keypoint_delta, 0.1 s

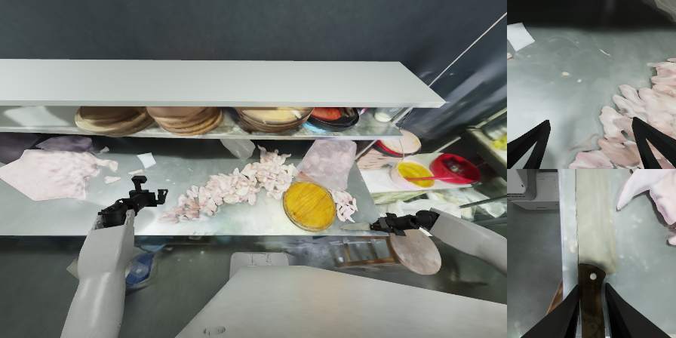R 651 789 127, -33 94 1, 1 0 100, 27. L -460 639 261, -1 71 71, 100 1 0, 89. Base. Head 0 58. Camera 821, 1 85 52, 100 -1 0

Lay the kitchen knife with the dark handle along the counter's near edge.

R495512497497498511497498490 L500500500500500500500500500 B500500500
